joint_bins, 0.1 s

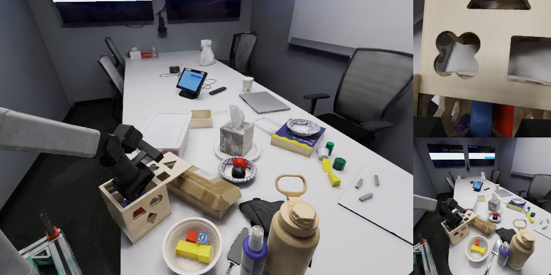R joints 25 93 53 -28 -1 22, 275 148 80, 33 17 -93, 8 -99 -15, 26. Camera 135 -328 561, 60 60 -52, 69 -72 -4

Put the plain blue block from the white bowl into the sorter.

128 128 128 128 128 128 133
